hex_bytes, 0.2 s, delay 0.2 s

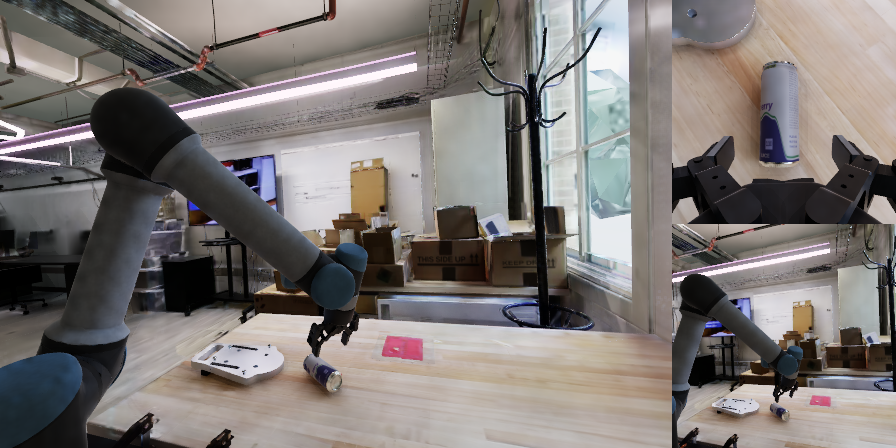R -38 361 747, -24 91 34, 81 0 58, 85. Camera 473, 0 4 100, 100 6 0

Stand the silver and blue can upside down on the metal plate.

8097FC881800800800000
